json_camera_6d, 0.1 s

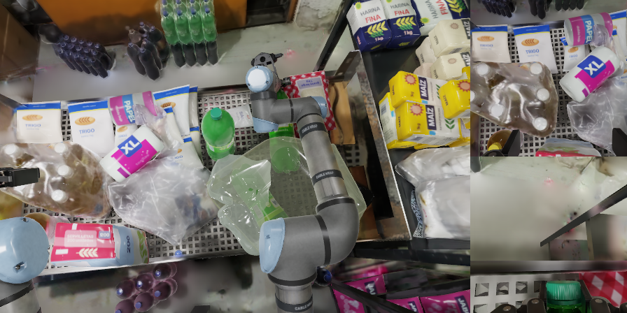R 154 -266 1153, 28 -14 95, 94 -17 -30, 32. L -440 35 605, -1 -5 100, 100 -4 1, 87. Camera 1082, 0 -29 -96
{"right": {"position": [0.154, -0.266, 1.153], "rotation": [-0.203, -0.976, -0.083, 0.938, -0.169, -0.304], "gripper": 0.032}, "left": {"position": [-0.440, 0.035, 0.605], "rotation": [-0.035, -0.998, -0.053, 0.999, -0.035, 0.013], "gripper": 0.087}}

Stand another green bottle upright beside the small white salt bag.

{"right": {"position": [0.154, -0.271, 1.124], "rotation": [-0.199, -0.965, -0.170, 0.940, -0.140, -0.310], "gripper": 0.000}, "left": {"position": [-0.440, 0.035, 0.605], "rotation": [-0.033, -0.998, -0.052, 0.999, -0.034, 0.013], "gripper": 0.087}}
